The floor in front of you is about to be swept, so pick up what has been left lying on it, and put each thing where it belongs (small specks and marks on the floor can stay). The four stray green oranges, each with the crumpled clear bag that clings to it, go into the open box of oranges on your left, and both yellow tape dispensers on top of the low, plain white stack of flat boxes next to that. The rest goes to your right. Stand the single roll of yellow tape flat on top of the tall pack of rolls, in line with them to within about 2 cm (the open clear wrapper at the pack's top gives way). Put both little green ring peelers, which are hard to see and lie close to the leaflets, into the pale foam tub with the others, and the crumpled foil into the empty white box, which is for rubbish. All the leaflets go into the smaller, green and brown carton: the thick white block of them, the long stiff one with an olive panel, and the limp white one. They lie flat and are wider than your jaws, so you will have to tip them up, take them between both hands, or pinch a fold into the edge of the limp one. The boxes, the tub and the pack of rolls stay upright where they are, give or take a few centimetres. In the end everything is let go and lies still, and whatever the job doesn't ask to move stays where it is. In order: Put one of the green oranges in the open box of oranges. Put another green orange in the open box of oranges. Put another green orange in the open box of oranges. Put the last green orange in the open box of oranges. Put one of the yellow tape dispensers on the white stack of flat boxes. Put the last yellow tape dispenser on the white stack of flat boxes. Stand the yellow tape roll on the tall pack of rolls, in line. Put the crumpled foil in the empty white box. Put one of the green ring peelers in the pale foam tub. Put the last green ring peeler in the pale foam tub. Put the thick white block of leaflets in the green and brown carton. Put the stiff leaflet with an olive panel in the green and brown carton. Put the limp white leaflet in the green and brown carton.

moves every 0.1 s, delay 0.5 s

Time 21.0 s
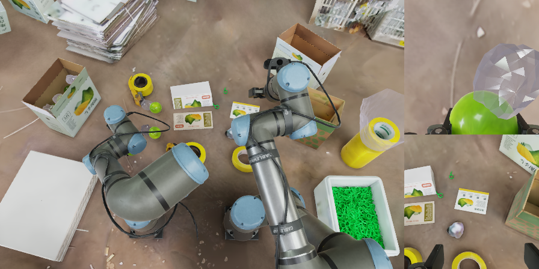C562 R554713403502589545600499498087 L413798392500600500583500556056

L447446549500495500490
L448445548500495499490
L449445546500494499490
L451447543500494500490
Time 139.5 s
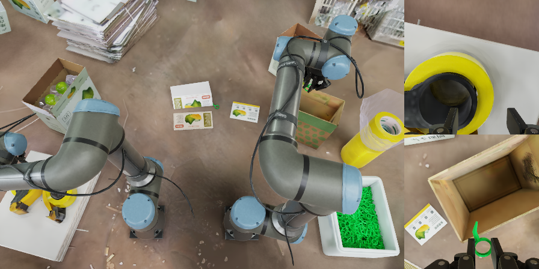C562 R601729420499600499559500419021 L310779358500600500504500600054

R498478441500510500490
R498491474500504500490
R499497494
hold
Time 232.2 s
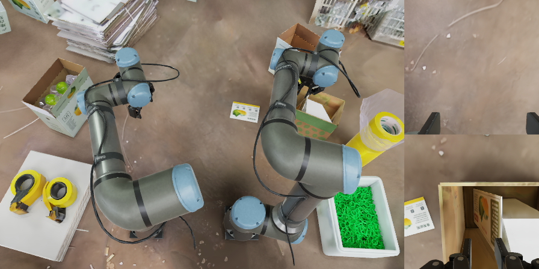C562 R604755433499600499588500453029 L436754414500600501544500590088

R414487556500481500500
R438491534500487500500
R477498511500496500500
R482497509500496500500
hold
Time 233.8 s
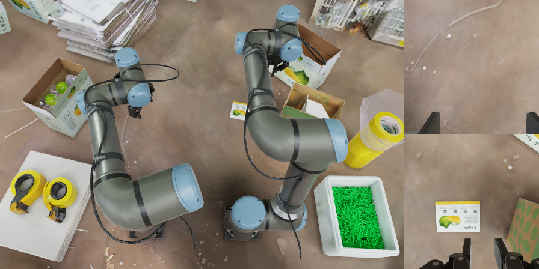C562 R569749457500600500598500479029 L436754414500600500544500590088

R495591475
R496572474
R497546481
R498520490
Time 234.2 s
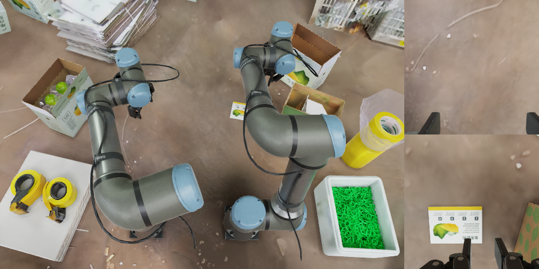C562 R569776456500600500598500478029 L436754414500600500544500590088

R499505497
hold
hold
hold
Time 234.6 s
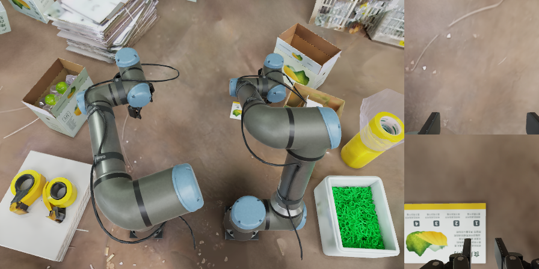C562 R567804448500600500598500478029 L436754414500600500544500590088

R499505499
R499510499
R499514499
R500515499500501500500
R500514499
R500513500
R500510500
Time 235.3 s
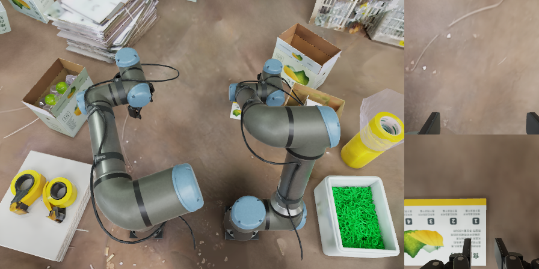C562 R567807447500600500598500479029 L436754414500600500544500590088

R500507500
R500505500
R500505500
R500506500
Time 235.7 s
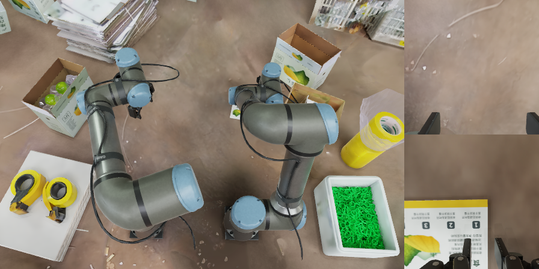C562 R567811447500600500598500478029 L436754414500600500544500590088

R500506500
R500504500
hold
hold
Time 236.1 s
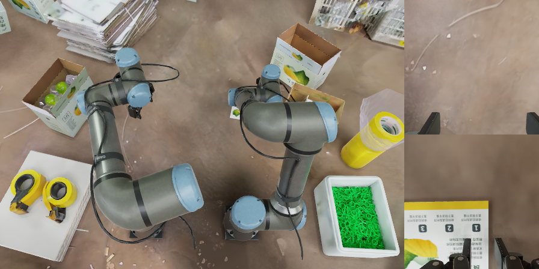C562 R567814447500600500598500478029 L436754414500600500544500590088

hold
hold
hold
hold
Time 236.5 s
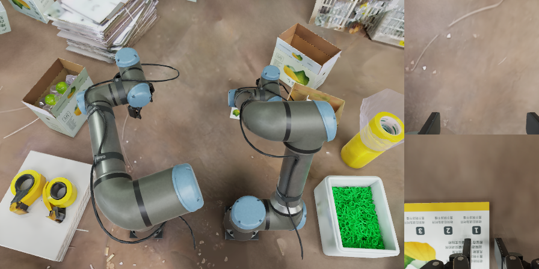C562 R567815447500600500598500478029 L436754414500600500544500590088

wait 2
R500500500500500500471
R500500500500500500471
R500500500500500500471
R500500500500500500486
R500500500500500500491
R500500500500500500491
R500500500500500500491
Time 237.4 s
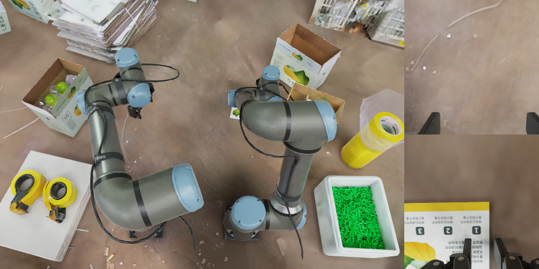C562 R567815447500600500597500478013 L436754414500600500544500590088

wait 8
R500495500
R500490500
R500485500
R500484501
R500484501
R500484502
R500484502
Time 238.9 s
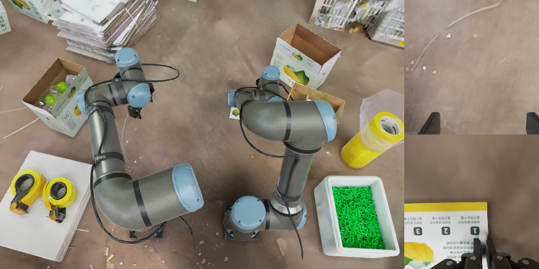C562 R567814446500600499597500478009 L436754414500600500544500590088

R500485501
R500490501
R500495501
R500498501
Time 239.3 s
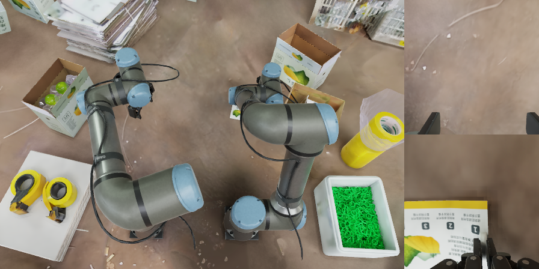C562 R567809446500600499597500478009 L436754414500600500544500590088

hold
hold
hold
hold
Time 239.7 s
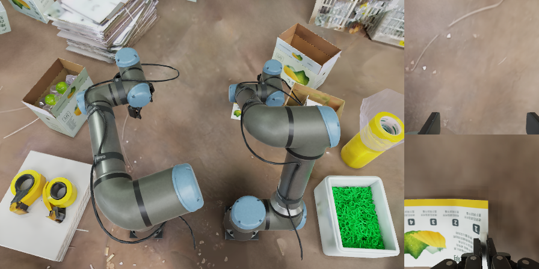C562 R567806446500600499597500478009 L436754414500600500544500590088

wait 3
R500491502
R500467506
R500435509500501500491
R500410507500502500491
R500402499
R500411493500502500491
R500438492
R500471496
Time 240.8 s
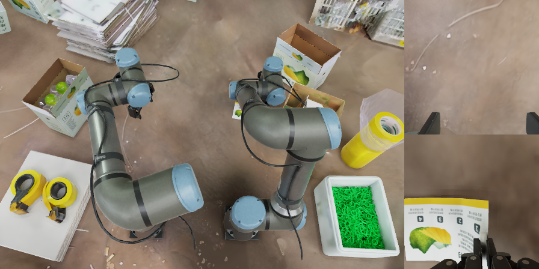C562 R567795448500600500597500478009 L436754414500600500544500590088

R500493499
hold
hold
hold
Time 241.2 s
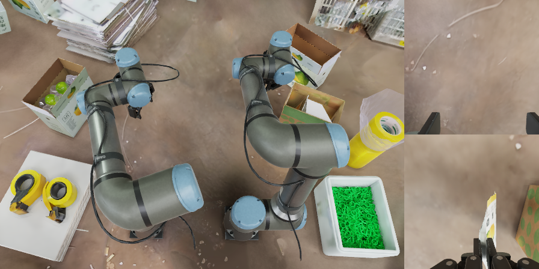C562 R567764447500600500597500475009 L436754414500600500544500590088

hold
hold
R509491499500502500491
R530468495500507500491
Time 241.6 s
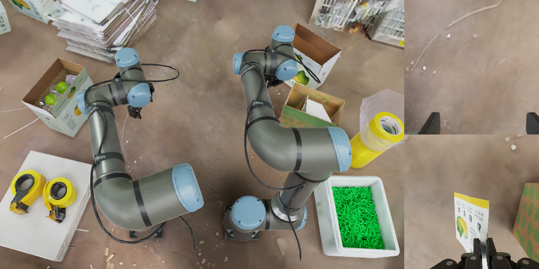C562 R567762447500600500597500475009 L436754414500600500544500590088

R556439488500513500491
R571419478501517500491
R568421471501517500491
R547443474500512500491
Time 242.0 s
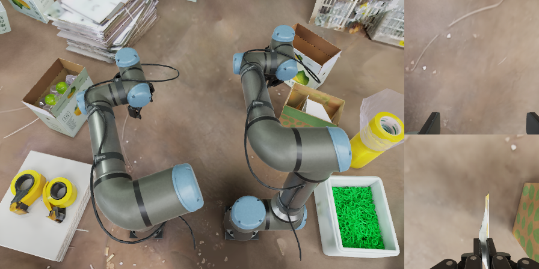C562 R567761447500600499597500475009 L436754414500600500544500590088

R522472486500506500491
R506493496
hold
hold
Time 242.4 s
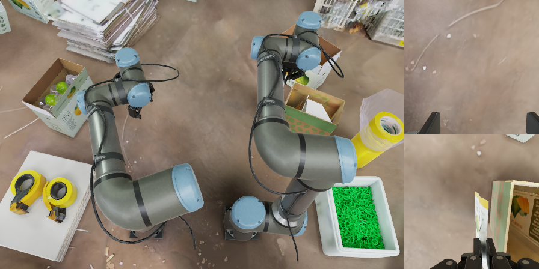C562 R589737440500600500591500458009 L436754414500600500544500590088

hold
hold
hold
R500494499
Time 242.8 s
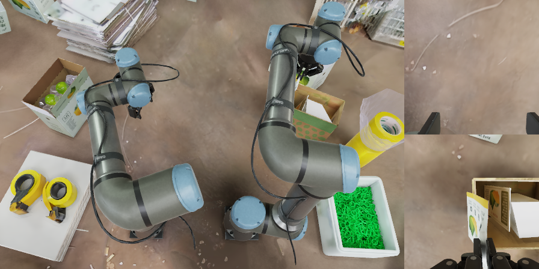C562 R595730436500600500588500453009 L436754414500600500544500590088

R500489499
R500484499
R500483500
R500483500
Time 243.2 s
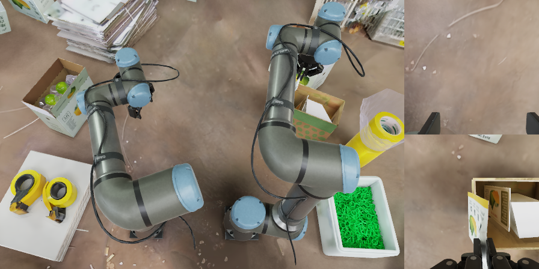C562 R595730436500600500588500453009 L436754414500600500544500590088

R500484500
R501486500
R502486499
R506488497
R509490495
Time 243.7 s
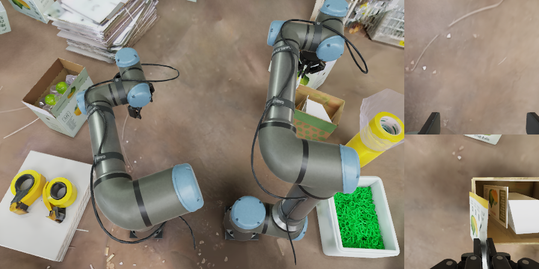C562 R595724436500600500588500453009 L436754414500600500544500590088

R509495496
R506499497
R505501498
R504501498
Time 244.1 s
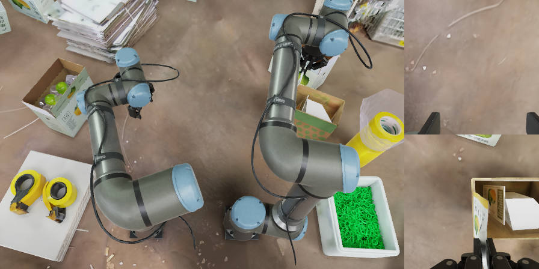C562 R595718435500600500588500453008 L436754414500600500544500590088

R504500498
R503500499
R504500499
R503500499
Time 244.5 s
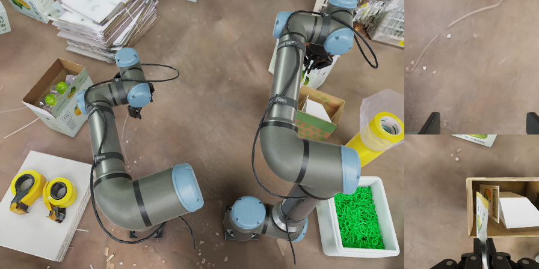C562 R598717434500600500588500453008 L436754414500600500544500590088

R503500499
R502501499
R502501499
R502501499
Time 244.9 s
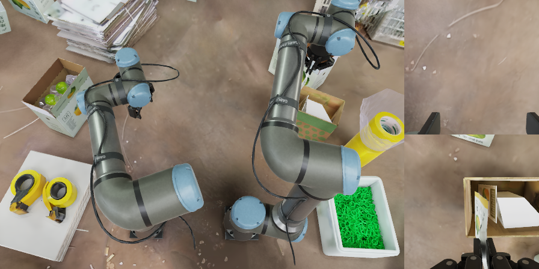C562 R599717433500600500588501453008 L436754414500600500544500590088

R503500499
R503500499
R503500499
R503501499
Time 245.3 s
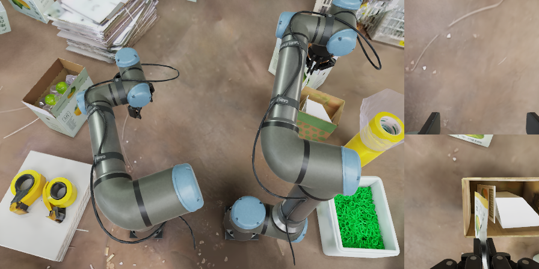C562 R600717433500600500588500453008 L436754414500600500544500590088

R503501499
R502501499
hold
hold
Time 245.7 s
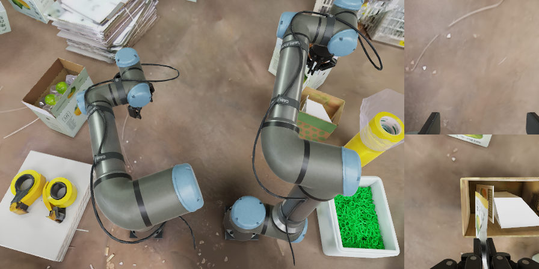C562 R601717432500600500588501453008 L436754414500600500544500590088

hold
hold
hold
hold
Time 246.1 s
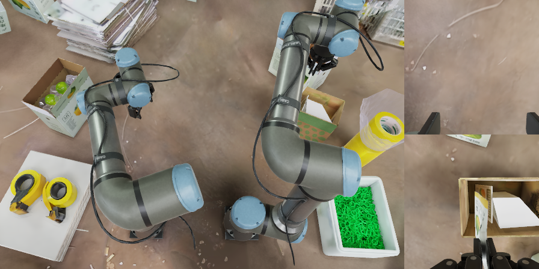C562 R602717432500600500588500453008 L436754414500600500544500590088

R501510502
R503535507
R505567510
R506592508
R504598500
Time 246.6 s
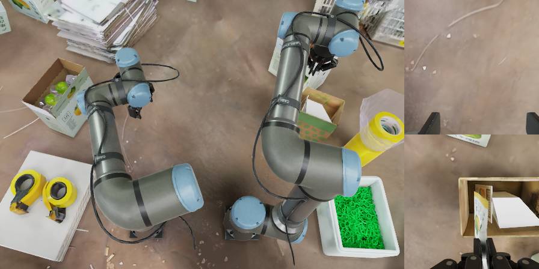C562 R602717432500600500588500453008 L436754414500600500544500590088

R502587494
R500560492
R500529496
R500507499
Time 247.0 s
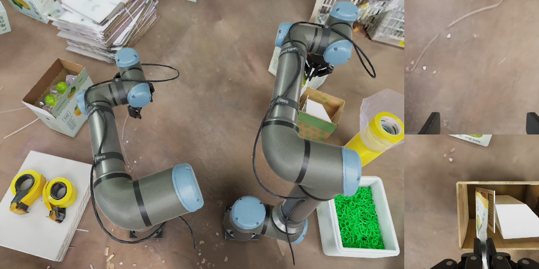C562 R603736435500600500588500453008 L436754414500600500544500590088

hold
hold
hold
hold
